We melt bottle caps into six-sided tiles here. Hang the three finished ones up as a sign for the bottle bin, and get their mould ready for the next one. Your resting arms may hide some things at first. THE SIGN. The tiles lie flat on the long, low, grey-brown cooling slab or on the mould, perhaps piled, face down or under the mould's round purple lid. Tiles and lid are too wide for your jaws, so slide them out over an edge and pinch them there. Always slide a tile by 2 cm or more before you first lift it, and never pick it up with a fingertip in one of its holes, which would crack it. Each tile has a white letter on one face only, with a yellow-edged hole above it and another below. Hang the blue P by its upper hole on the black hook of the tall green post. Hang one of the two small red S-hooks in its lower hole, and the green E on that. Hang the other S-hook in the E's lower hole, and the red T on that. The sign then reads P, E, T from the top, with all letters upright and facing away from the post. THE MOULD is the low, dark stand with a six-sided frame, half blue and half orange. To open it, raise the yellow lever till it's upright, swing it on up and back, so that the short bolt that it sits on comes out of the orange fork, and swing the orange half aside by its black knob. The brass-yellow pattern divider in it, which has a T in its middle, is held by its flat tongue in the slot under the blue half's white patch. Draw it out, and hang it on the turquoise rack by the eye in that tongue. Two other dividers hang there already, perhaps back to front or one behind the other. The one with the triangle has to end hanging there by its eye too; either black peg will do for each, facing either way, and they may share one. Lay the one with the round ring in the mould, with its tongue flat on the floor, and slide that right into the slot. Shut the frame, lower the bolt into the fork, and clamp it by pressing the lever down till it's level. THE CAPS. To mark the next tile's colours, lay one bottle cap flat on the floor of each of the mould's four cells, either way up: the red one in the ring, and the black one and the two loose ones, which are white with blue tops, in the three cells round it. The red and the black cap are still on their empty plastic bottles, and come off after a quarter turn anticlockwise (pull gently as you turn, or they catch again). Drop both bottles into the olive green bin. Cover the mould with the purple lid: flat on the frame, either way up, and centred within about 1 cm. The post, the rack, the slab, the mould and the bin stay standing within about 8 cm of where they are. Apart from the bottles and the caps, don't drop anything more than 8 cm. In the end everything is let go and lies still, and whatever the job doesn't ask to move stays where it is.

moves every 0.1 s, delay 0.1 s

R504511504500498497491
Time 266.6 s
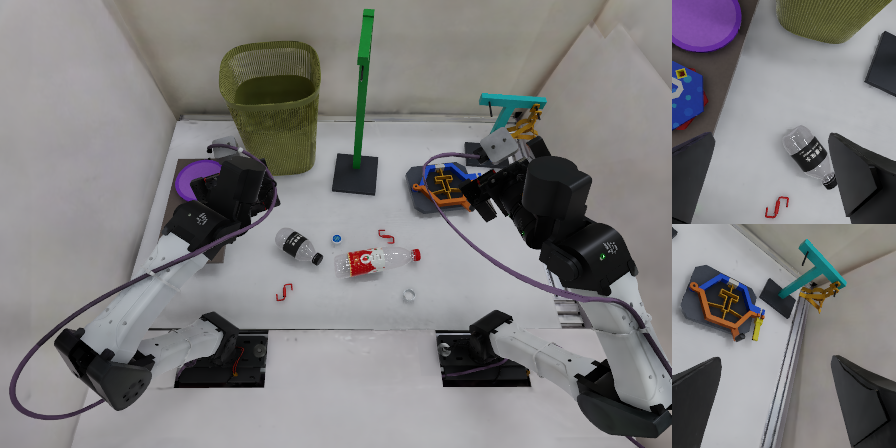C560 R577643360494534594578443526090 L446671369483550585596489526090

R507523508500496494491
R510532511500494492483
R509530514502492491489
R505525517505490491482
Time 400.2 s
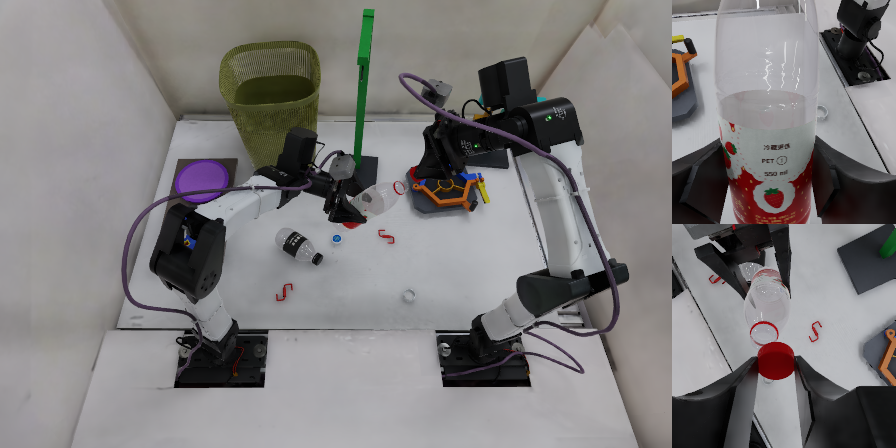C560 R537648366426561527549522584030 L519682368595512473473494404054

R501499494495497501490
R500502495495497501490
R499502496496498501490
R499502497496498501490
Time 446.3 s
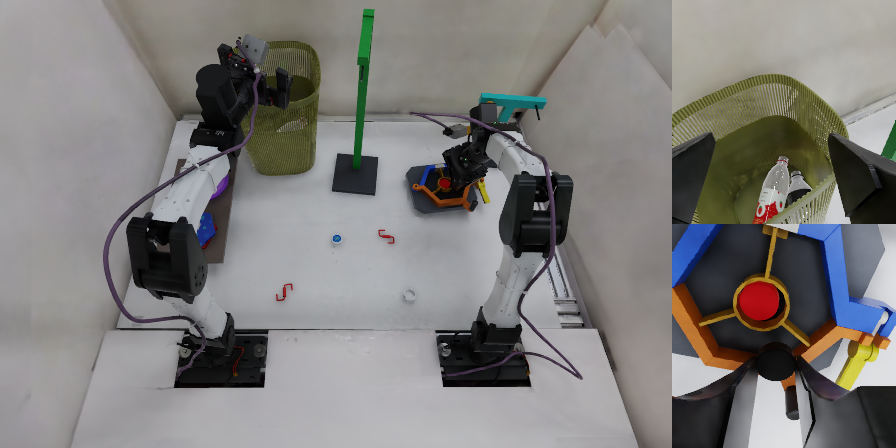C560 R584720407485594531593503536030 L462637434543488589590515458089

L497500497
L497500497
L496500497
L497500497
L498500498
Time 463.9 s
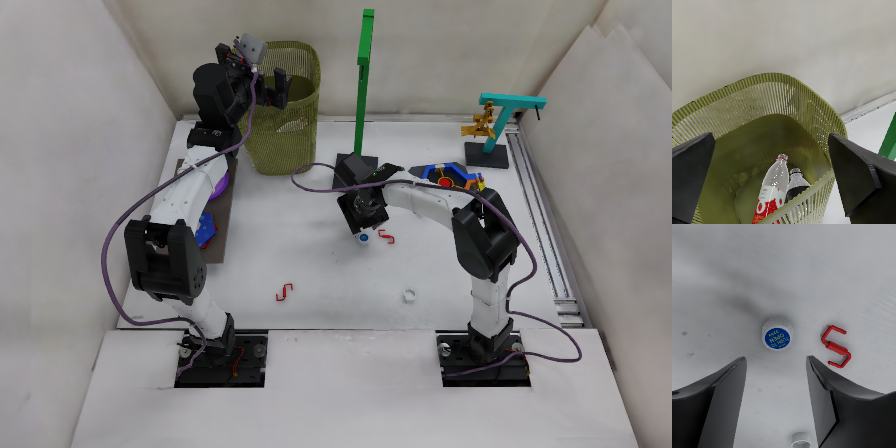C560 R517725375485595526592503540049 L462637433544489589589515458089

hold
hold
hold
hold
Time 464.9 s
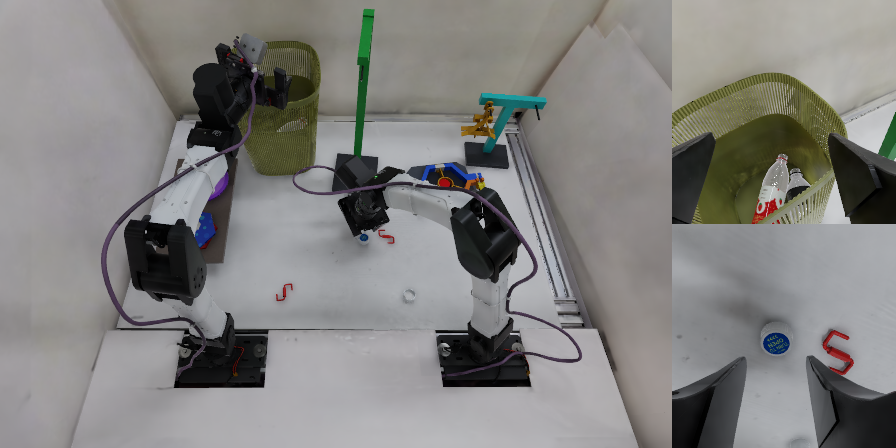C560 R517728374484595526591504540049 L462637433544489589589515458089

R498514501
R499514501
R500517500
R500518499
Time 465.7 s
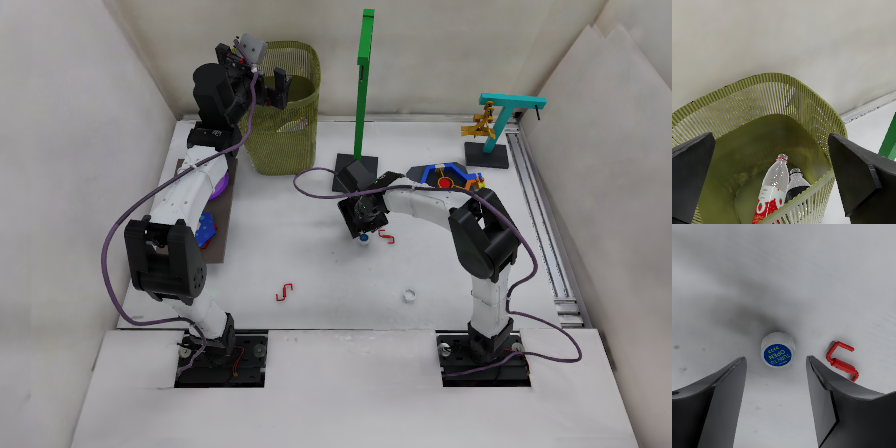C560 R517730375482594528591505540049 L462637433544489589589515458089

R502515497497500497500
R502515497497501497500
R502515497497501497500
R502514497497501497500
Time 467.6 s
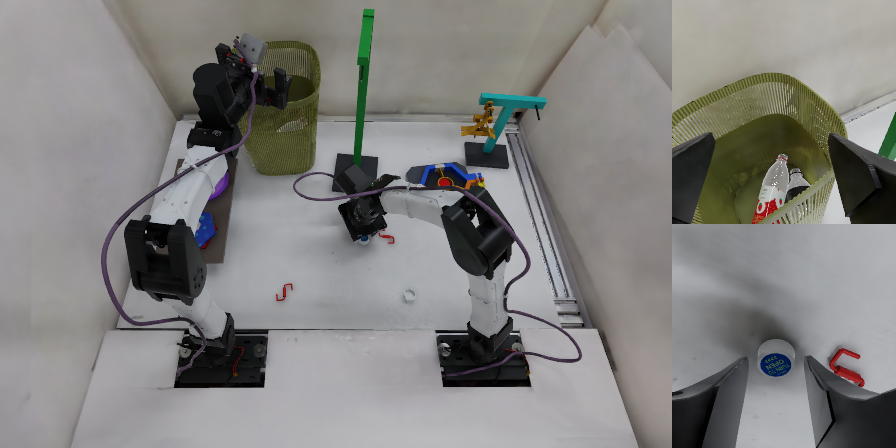C560 R517735375485595526592504539036 L462637433544489589589515458089

hold
hold
hold
R500498501500499501492
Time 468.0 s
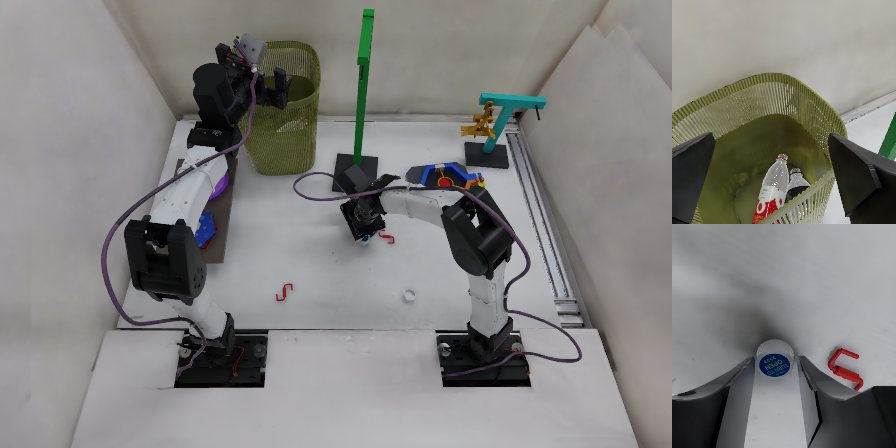C560 R517735375485595526592503539036 L462637433544489589589515458089

R500498500500499501492
R499499500500499501494
R498499499
R499499499
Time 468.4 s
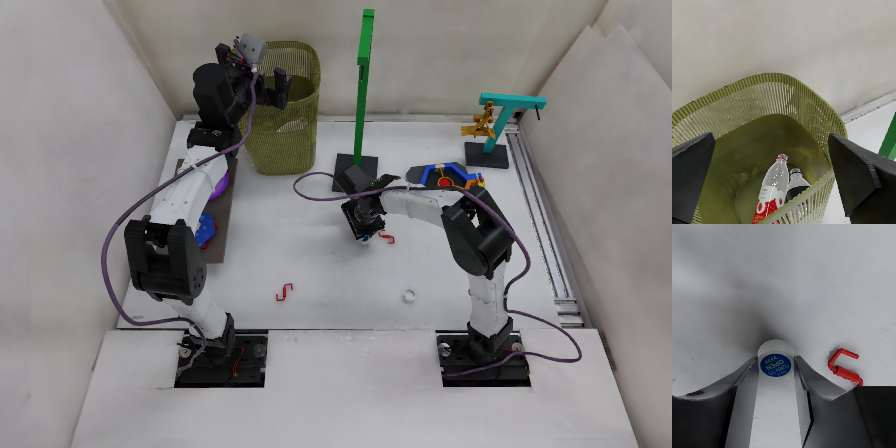C560 R517735375485595526592503539029 L462637433544489589589515458089

R499499500
R499499500500499501489
R499499499500499501489
R498499499500499501490
R498499499
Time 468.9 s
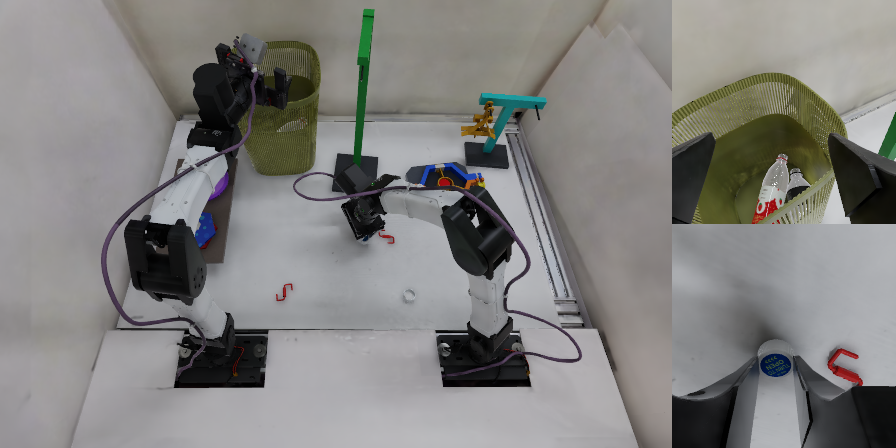C560 R517735375485595526592503540028 L462637433544489589589515458089

hold
hold
hold
hold
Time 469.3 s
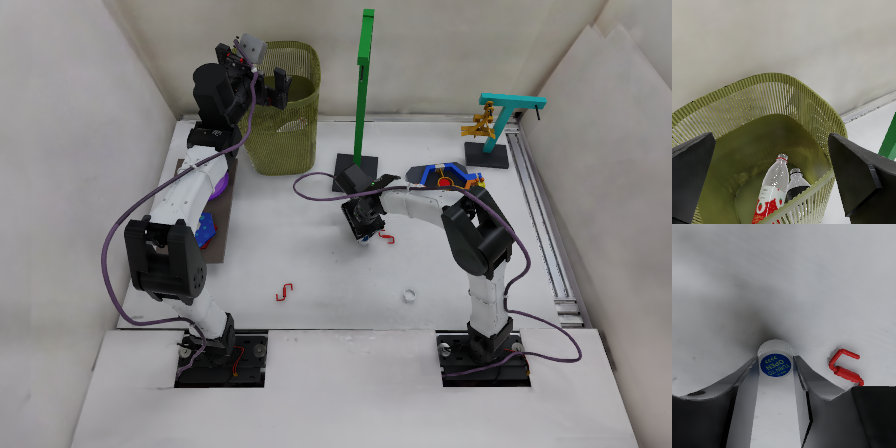C560 R517734375484595526592504540028 L462637433544489589589515458089

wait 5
R501495500
R501489500
R501482500
R501477500
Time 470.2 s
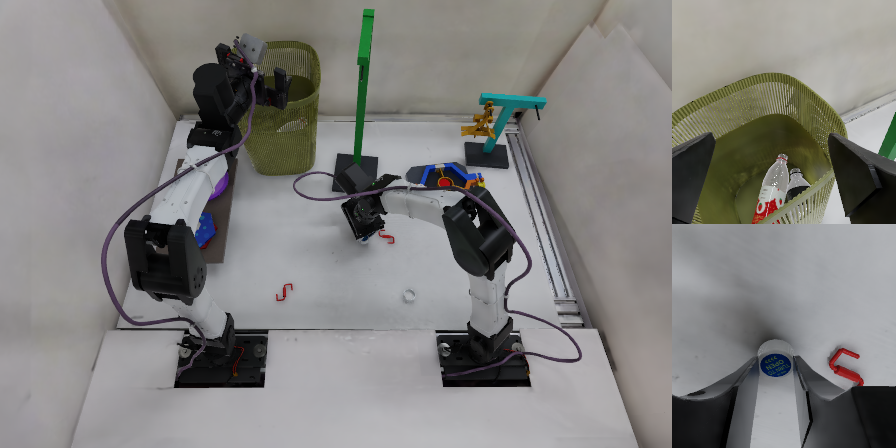C560 R517733375484595526592504540028 L462637433544489589589515458089

R500474501
R499474501
R512479508499496499490
R525482515499492498490
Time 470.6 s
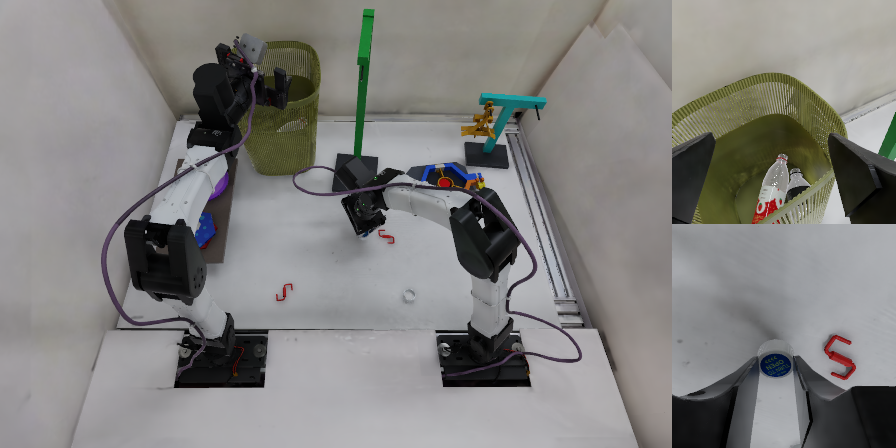C560 R517727375483595527591505541028 L462637433544489589589515458089

R534485521499489498490
R539485526499486498490
R537484526499484498490
R533484524499482499490
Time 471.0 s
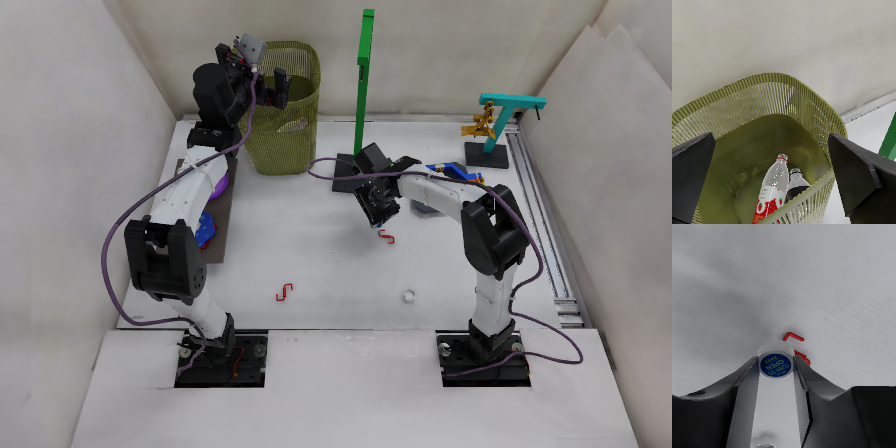C560 R529724382482595524588504548028 L462637433544489589589515458089

R533485524499481499490
R534487523499480499490
R533489523498481499490
R532492523498481499490
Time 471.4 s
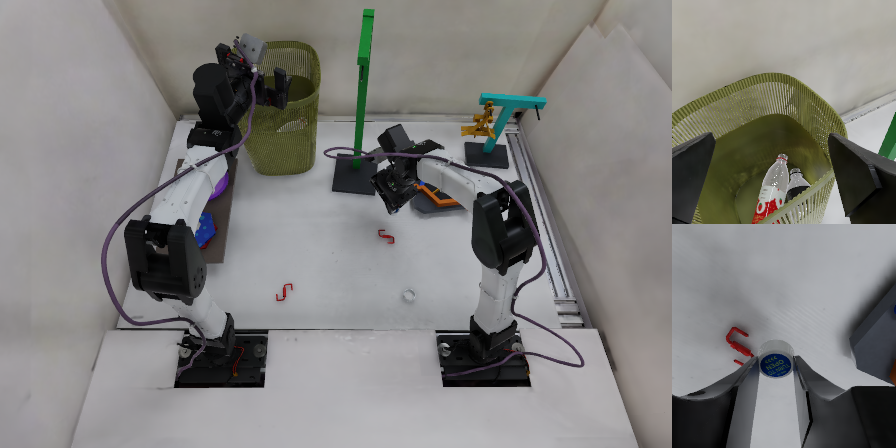C560 R539720390480595524581503558028 L462637433544489589589515458089

R531495523497481499490
R530502521495481498490
R529506519494482498490
R526507516494483498490
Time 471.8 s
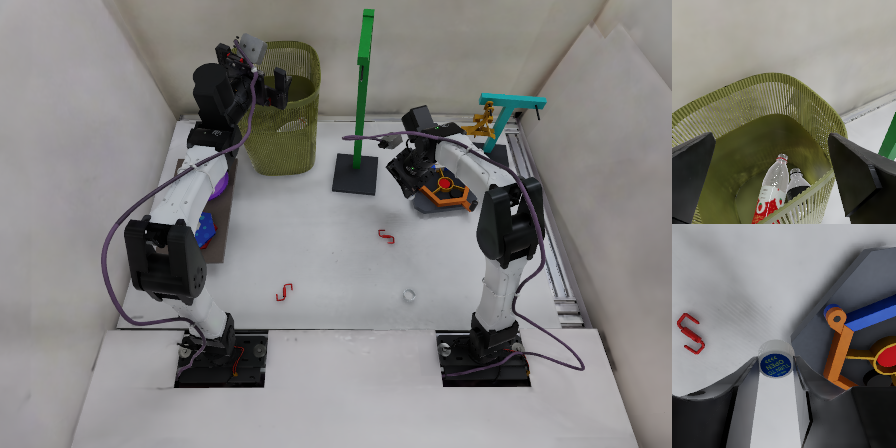C560 R550715399477594523572501570028 L462637433544489589589515458089

R523506514494484499490
R520505513495485500490
R520506513495486500490
R519508512494487500490
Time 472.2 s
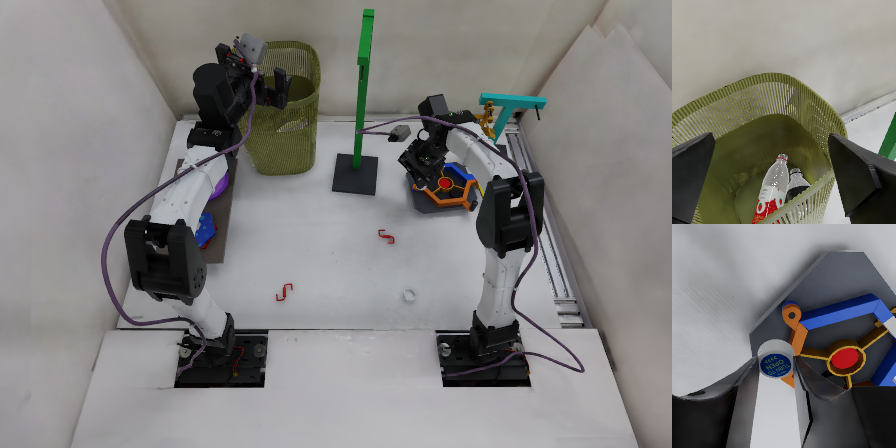C560 R559713407475595520561499579028 L462637433544489589589515458089

R518509511494487500490
R516510510494488501490
R514511506494489501490
R510511504494491501490
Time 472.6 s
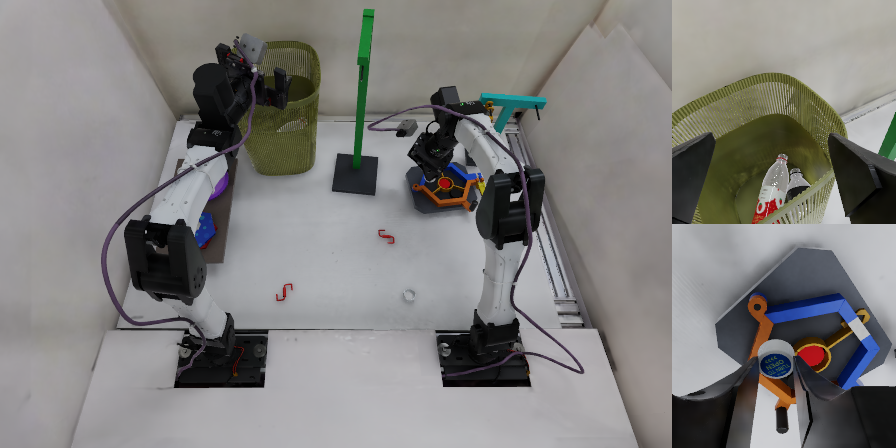C560 R564712412474595518554499584028 L462637433544489589589515458089

R505515500494494501490
R501518498494496501490
R499521496493497502490
R499523497493498502490
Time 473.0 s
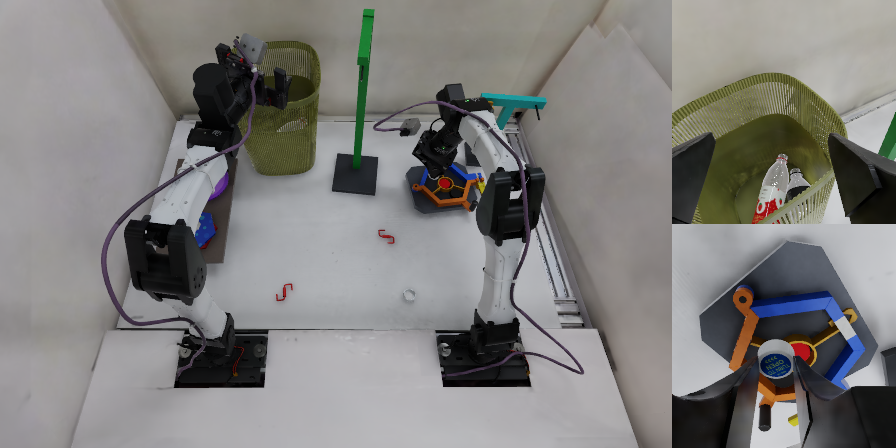C560 R567713414473595517549498587028 L462637433544489589589515458089

R500526497493498502490
R500527497494499501490
R500524497494499501490
R499522498495500501490
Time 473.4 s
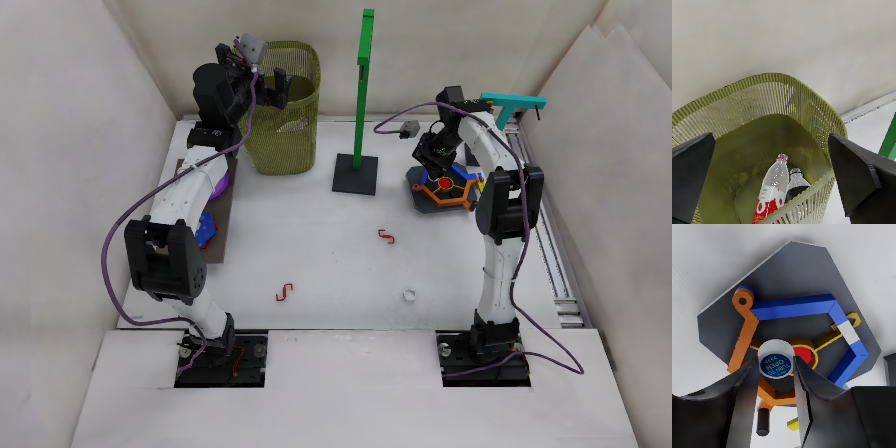C560 R567715413473595515548500588028 L462637433544489589589515458089

R499517499495500502490
R499517499495500502490
R499517498495500502490
R499517498495500501490
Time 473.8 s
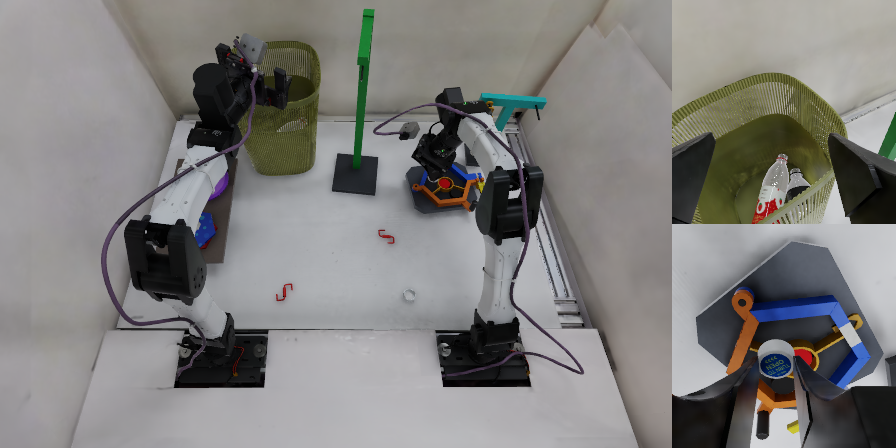C560 R567716413473595515548500588028 L462637433544489589589515458089

R499516498495500501490
R499510498497500501490
R500503499
R500497499
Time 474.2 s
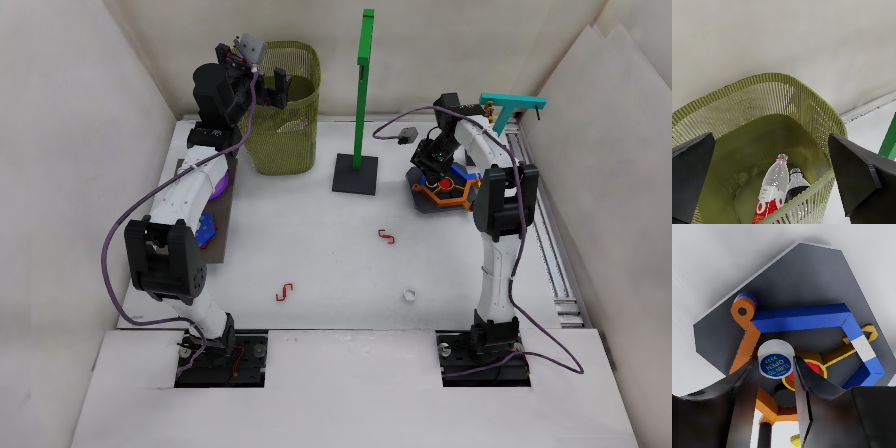C560 R567721413472595511548505587028 L462637433544489589589515458089

R500496500
R500496499
R500496499
R500496499
R500496500
R500496499
R500497499
R500497499
R500499499500495499490
R500501500500490498490
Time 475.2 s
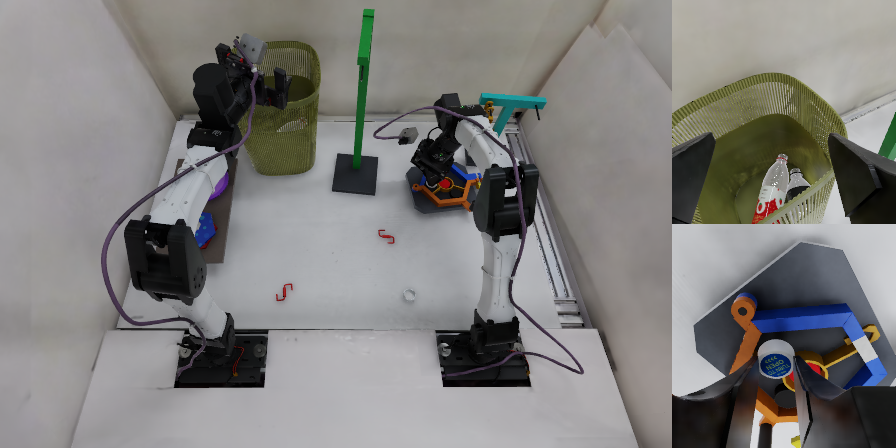C560 R567721413471595510548505588028 L461637433544489589589515458089

R500503500500485498490
R499504500500483498490
R499507501500487498490
R498510501499491499490
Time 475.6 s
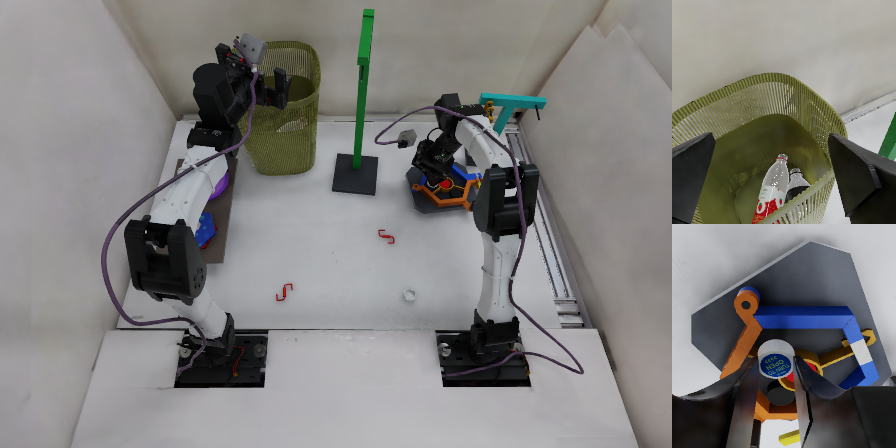C560 R567721413472596508536503593028 L461637433544489589589515458089

R498513501498495499490
R498515500498497499490
R498515500
R498515500
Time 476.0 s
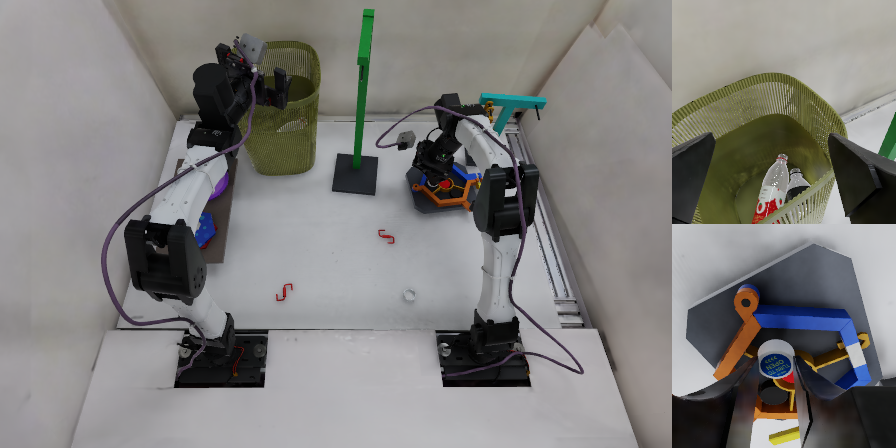C560 R568721413472596508533502594028 L461637433544489589589515458089

R499514500
R499514500
R499514500
R499514500
R499513500
R500511500
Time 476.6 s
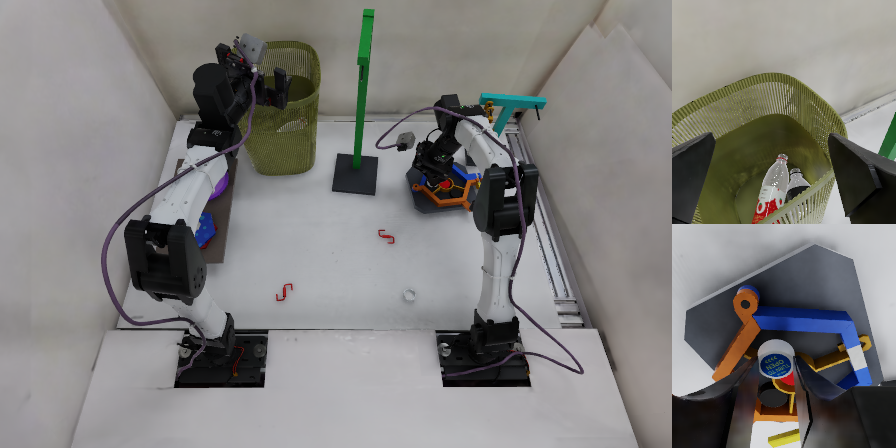C560 R568723413472596507532502595028 L461637433544489589589515458089

R500507500
hold
hold
R500498500
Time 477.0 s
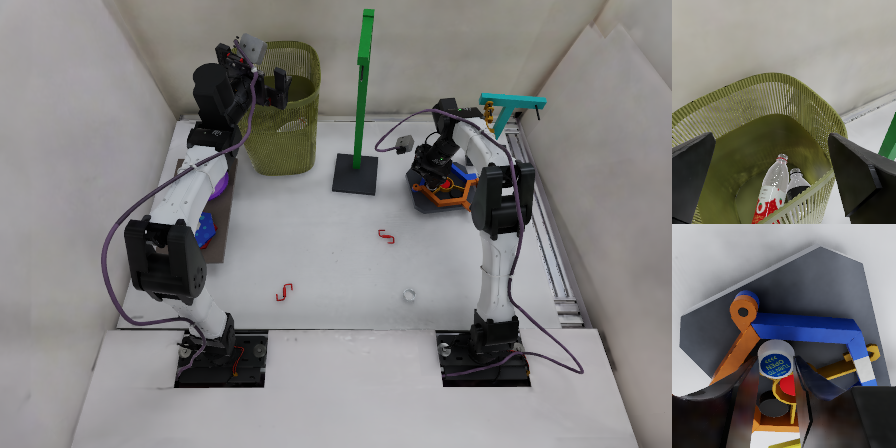C560 R568725413472596505532504595028 L461637433544489589589515458089

R500498500
R500498500
R500498500
R500498500
R500498500
R500498500
R500498500
R500498500500500500514
R500498500500500500511
R500498500500500500509
R500498499
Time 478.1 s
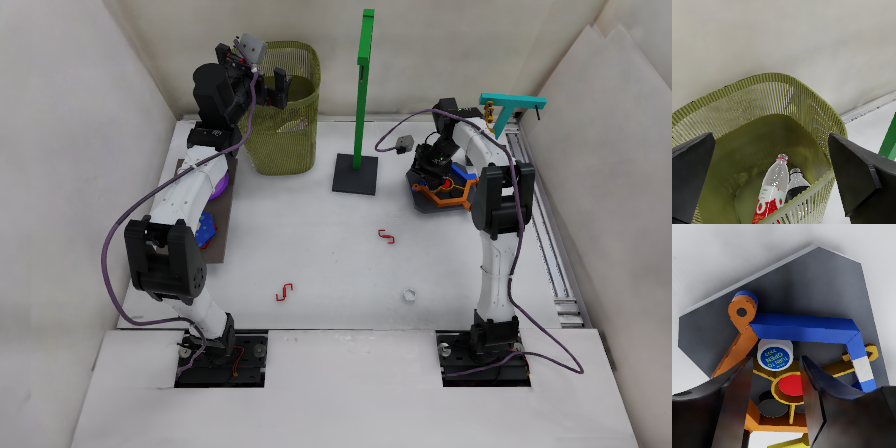C560 R568725413472596506532504595039 L461637433544489589589515458089

R500498499
hold
R500492499
R500485499
R500478500
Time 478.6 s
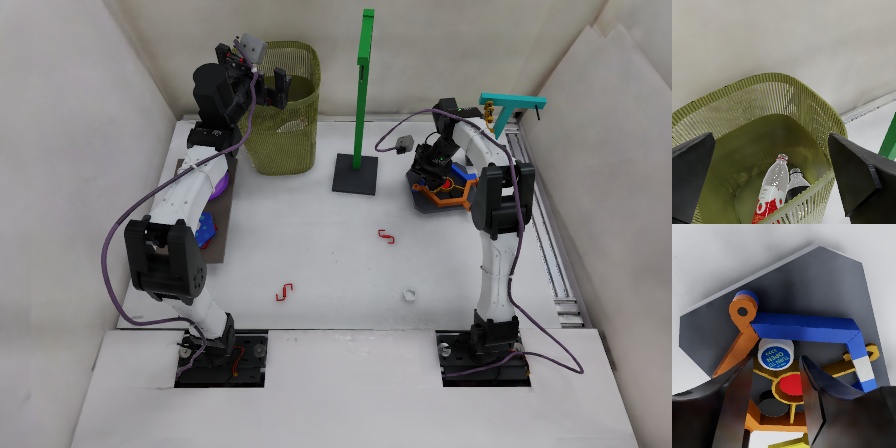C560 R568724413473596505532504595039 L461637433544489589589515458089

R500474501
R500475499
R500479496
R498490487497503500500
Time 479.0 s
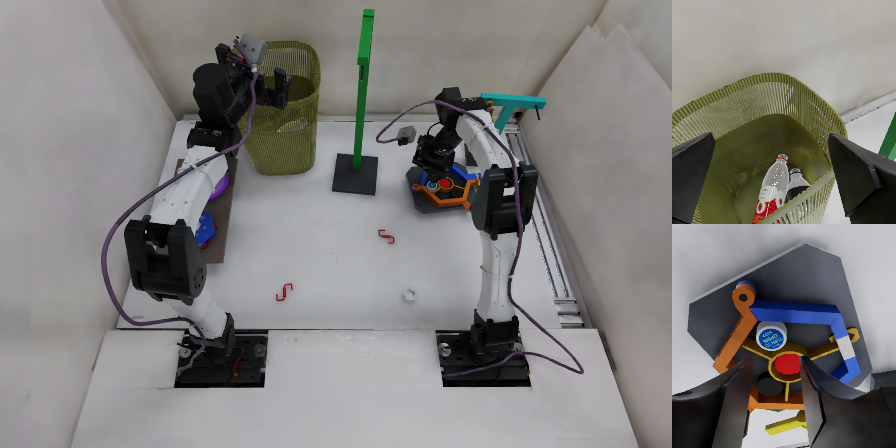C560 R568715414472596508532501595039 L461637433544489589589515458089

R496499479497505500500
R494504473498507501500
R491499474501508501500
R489491481506509501500
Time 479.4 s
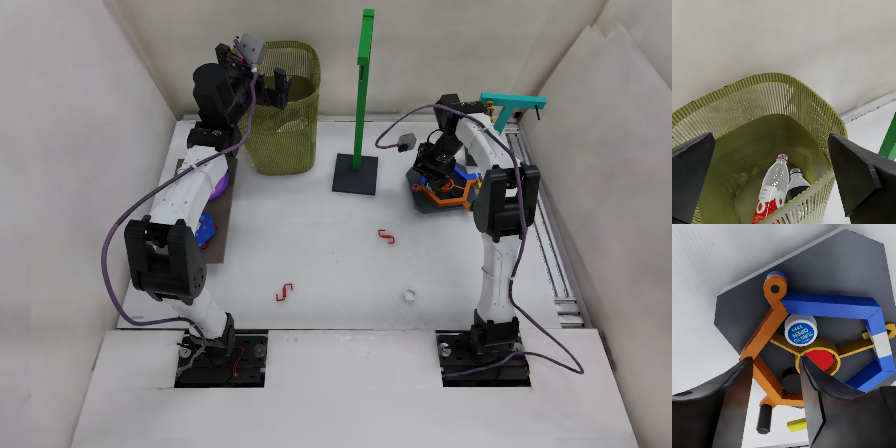C560 R567719404473596500536510593039 L461637433544489589589515458089

R489490485507510501500
R489494481506511501504
R489498478505512500500
R489500474505513500505
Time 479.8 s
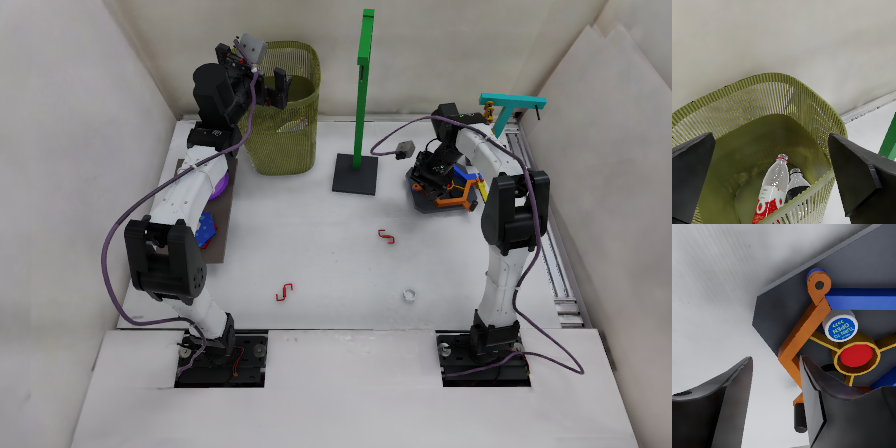C560 R564718396472596504542509590042 L461637433544489589589515458089

R489499474506514500500
R488499472506515500500
R488500471506516501500
R487501469506517501500
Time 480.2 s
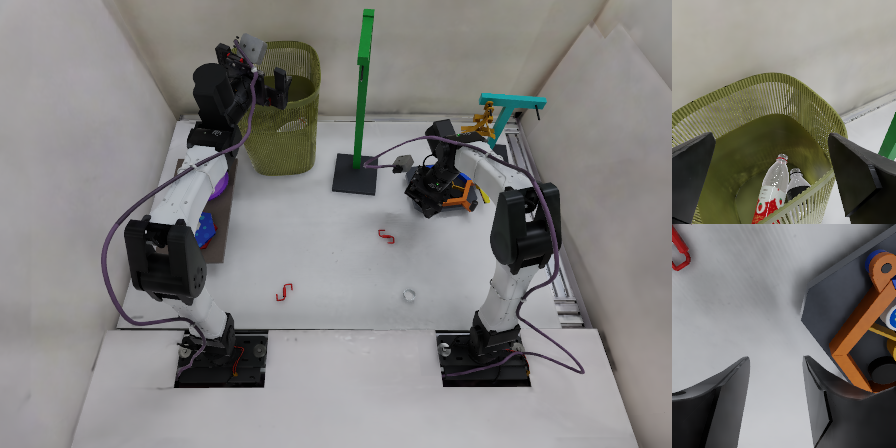C560 R560719383474596507551508585044 L461637433544489589589515458089

R486503467506517501500
R490501479505514500500
R489501479505515500505
R490503478505516500505
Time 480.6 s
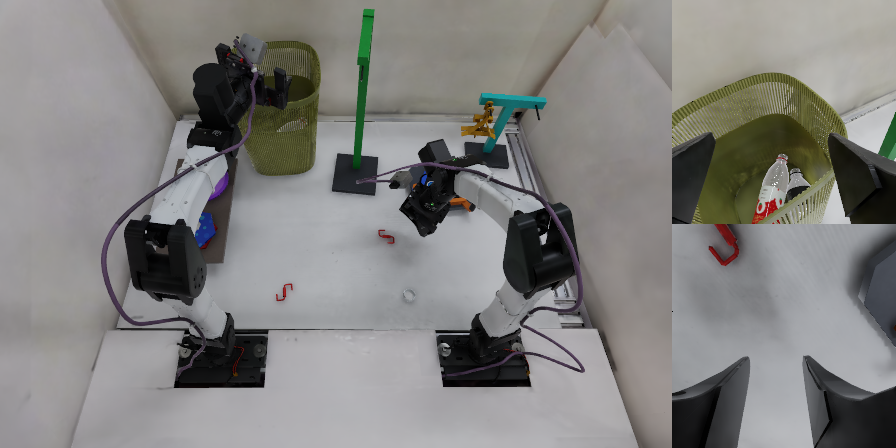C560 R556719372474596511560507579045 L461637433544489589589515458089

R491505476504515500500
R490503471504515501500
R489502473505516501500
R489505469504517501500
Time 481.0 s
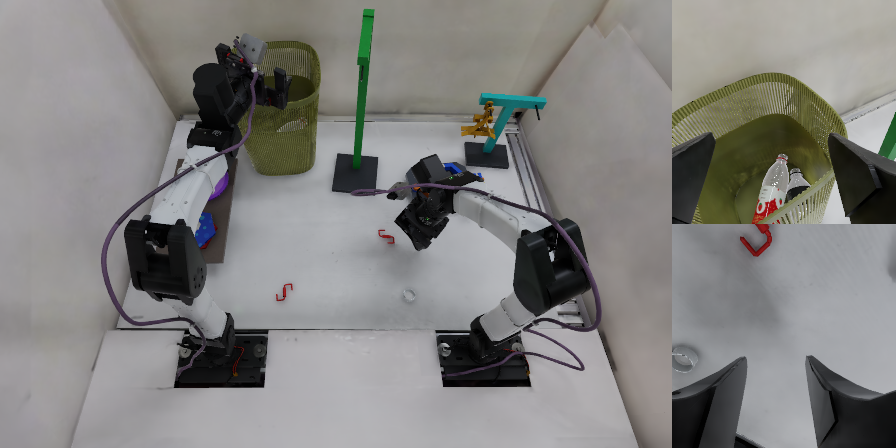C560 R553721361476596514568507573048 L461637433544489589589515458089

R488506466504518501500
R488506467504519501500
R489507467504519500500
R491505477504517500500
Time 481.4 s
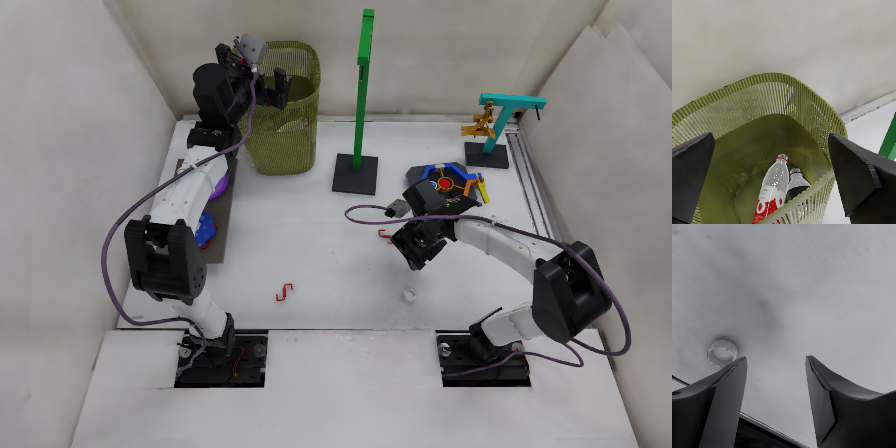C560 R549723347478596516576506565048 L461637433544489589589515458089

R493505482504516500500
R494505486504516500500
R495505486504514500500
R495504488504512500500
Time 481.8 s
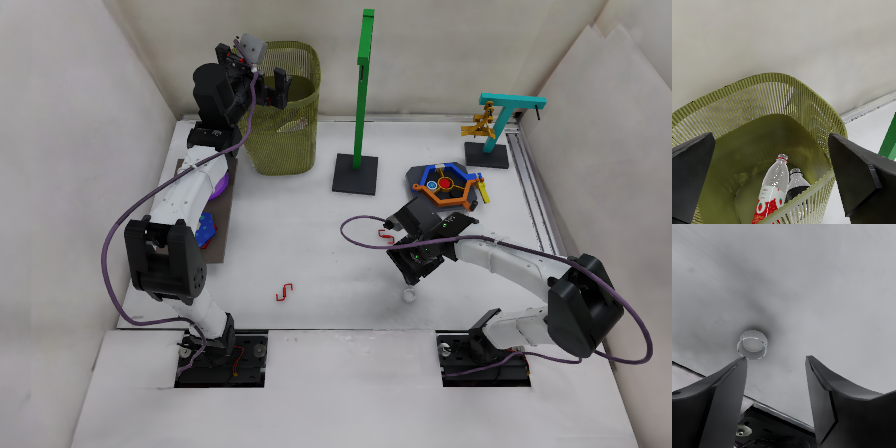C560 R546724340480596518581506558048 L461637433544489589589515458089

R497503492504511501500
R498503495504510500500
R499504496503509500500
R499503497503508500500
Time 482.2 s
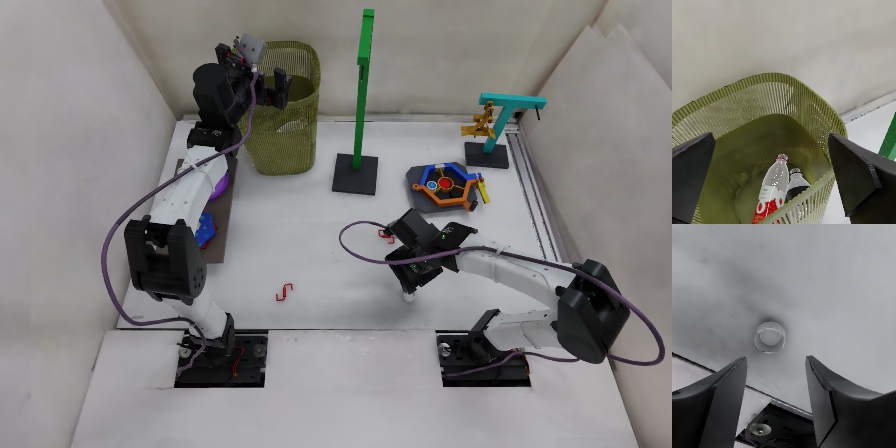C560 R545724335480596521585506553048 L461637433544489589589515458089

R500504496503508499500
R500504496503507499500
R500503498503506499500
R502503500503505499500
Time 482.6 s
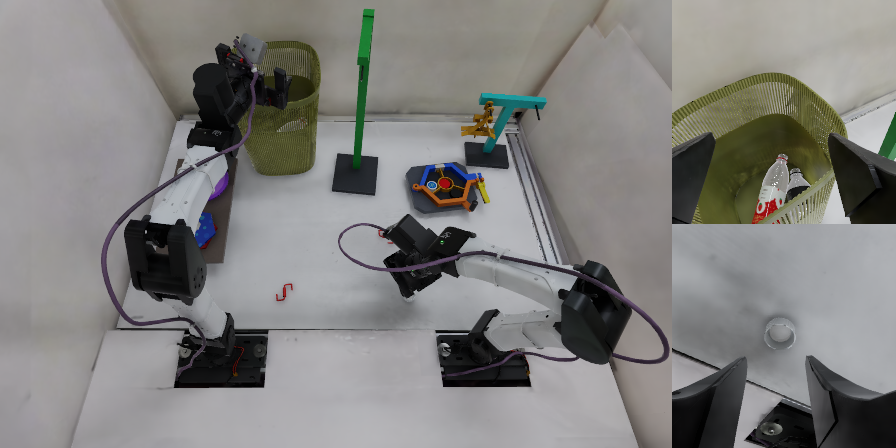C560 R543724333481596521587506550048 L461637433544489589589515458089

R503503503503505499500
R504503503503504498500
R504503503503503498500
R504503503503503498500
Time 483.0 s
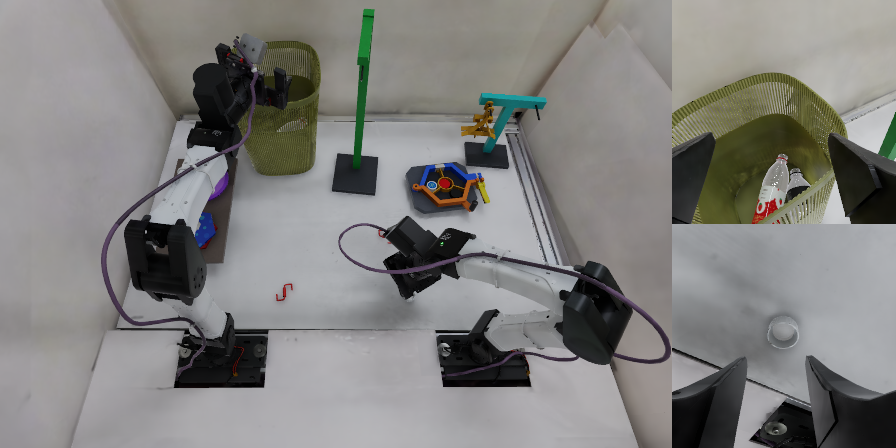C560 R543725333481596522588506548048 L461637433544489589589515458089

R503503503503502499500
R501501503
R499500504
R497499503
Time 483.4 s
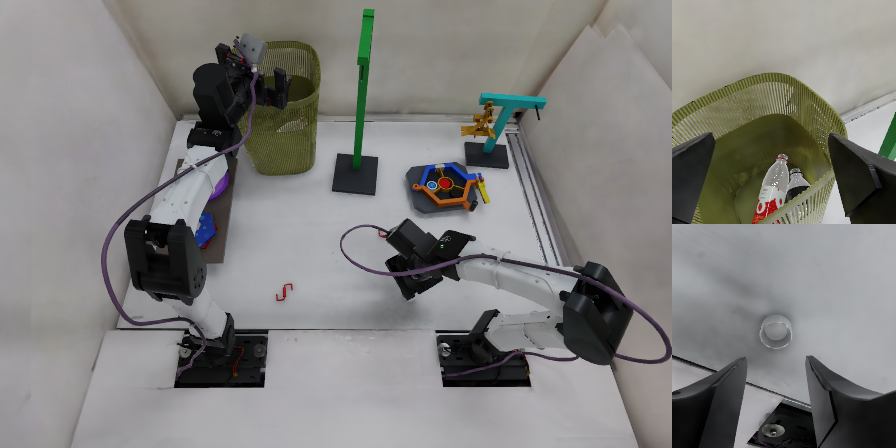C560 R545725333484596524589504546048 L461637433544489589589515458089

R497499502
hold
hold
hold
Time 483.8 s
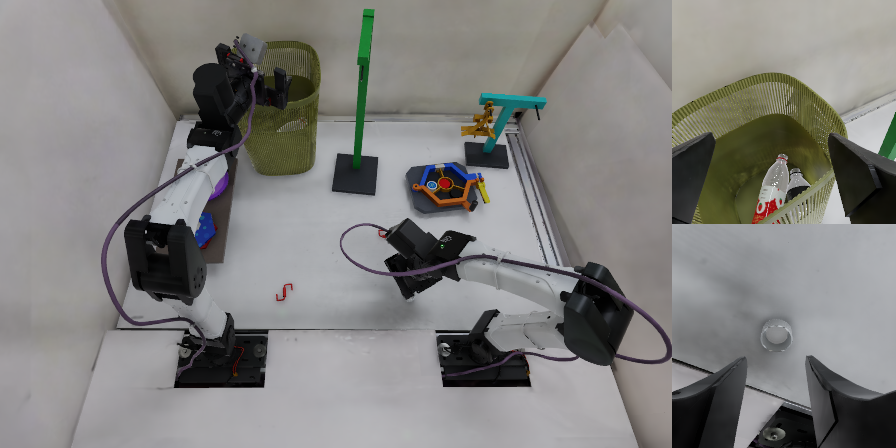C560 R544725333483595525589504546048 L461637433544489589589515458089

hold
R500507500
R500513501
R500517501
R500516501
R499514501
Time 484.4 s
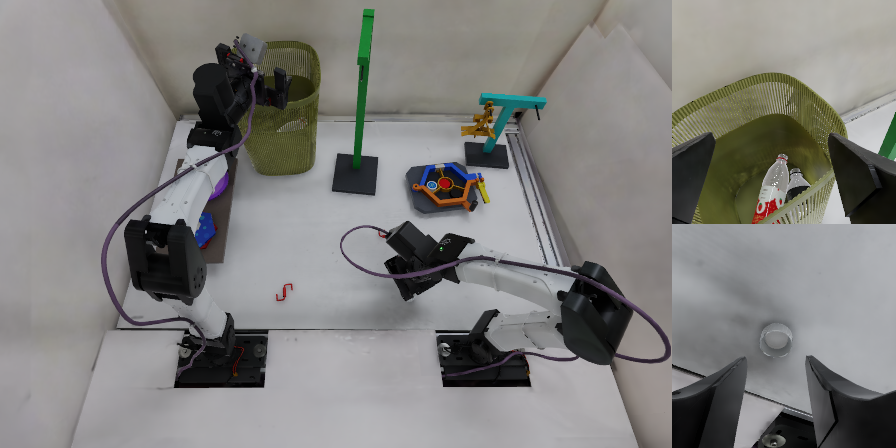C560 R544728333483595525589504546048 L461637433544489589589515458089

R499512501
R500511501
R500511501
R500512500
